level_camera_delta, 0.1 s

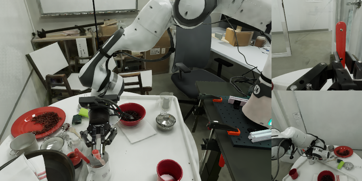R -118 451 359, 13 11 -98, -99 2 -13, 14. Camera 638, 0 52 85, 100 0 0

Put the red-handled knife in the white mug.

R492520506501501502486
